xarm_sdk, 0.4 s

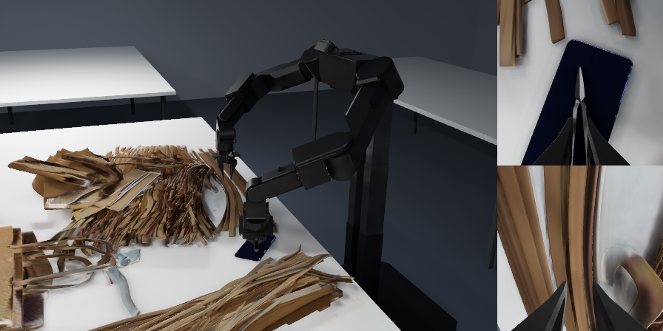R 377 -242 54, 3 13 -99, 99 -15 1, 27. L 440 256 29, -18 -46 -87, -93 36 1, 14. Camera 982 1691 839, -32 -88 -34, -94 34 0
right.set_servo_cartesian([377.4, -241.9, 53.8, 179.5, -7.4, 81.6])
right.set_gripper_position(230)
left.set_servo_cartesian([439.9, 255.5, 29.1, 179.4, -29.5, -110.7])
left.set_gripper_position(115)

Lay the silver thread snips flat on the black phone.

right.set_servo_cartesian([375.1, -246.1, 40.8, 180.1, -6.9, 81.3])
left.set_servo_cartesian([439.9, 255.5, 29.1, 179.4, -29.6, -110.7])
left.set_gripper_position(0)
